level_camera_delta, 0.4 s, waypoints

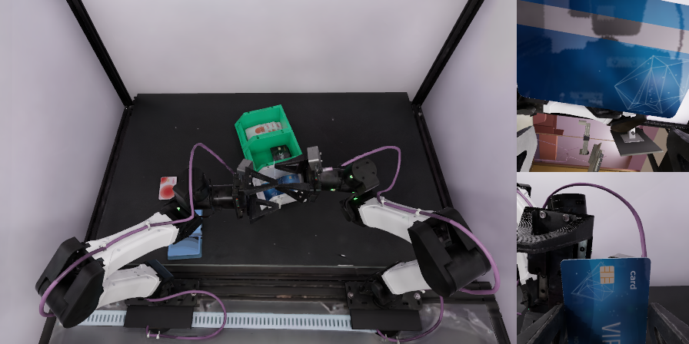R 37 679 392, -99 -13 0, 0 1 100, 53. L 19 677 339, 100 -4 0, -4 -98 17, 86. Camera 970, -2 86 51, 100 2 0

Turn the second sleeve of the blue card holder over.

R500500500500500500499 L500502516500497500501
